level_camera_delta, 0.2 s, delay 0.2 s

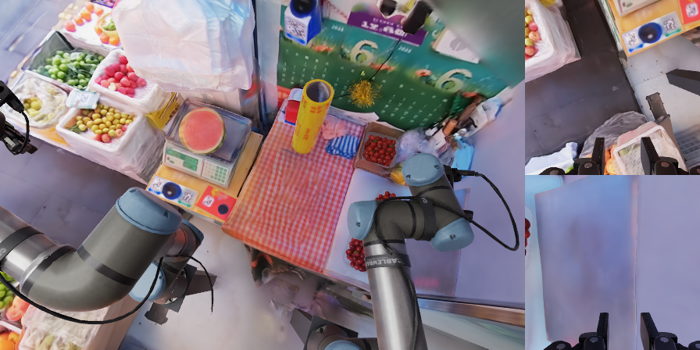R 511 807 143, 60 77 -22, 72 -64 -27, 30. L -644 725 346, 0 100 1, 73 0 -69, 33. Camera 1126, 0 94 34, 100 0 0

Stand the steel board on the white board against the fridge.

done
